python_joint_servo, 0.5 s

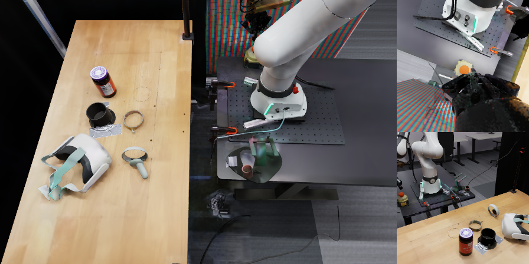R joints -53 -23 -24 -167 -13 126 2, 60 -239 135, -11 29 -95, 92 39 1, 0. Camera 237 600 904, 3 -45 -89, -100 -6 -1
arm.servo_j([-0.933, -0.410, -0.417, -2.915, -0.227, 2.205, 0.030])
arm.gripper.move(0.000)

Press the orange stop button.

arm.servo_j([-0.961, -0.359, -0.446, -2.879, -0.234, 2.219, 0.026])
